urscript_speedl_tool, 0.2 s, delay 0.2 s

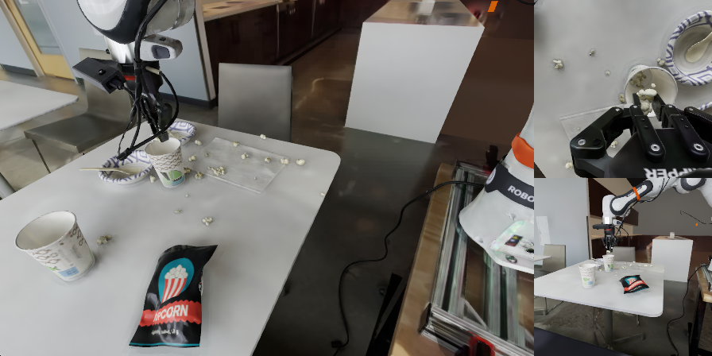R -261 293 551, -1 100 0, -74 -1 68, 24. Camera 447, -2 62 79, 100 3 0

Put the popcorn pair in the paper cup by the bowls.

speedl(in_tool([0.001, 0.008, 0.005, 0.00, 0.00, 0.00]), a=5)
rq_move(186)
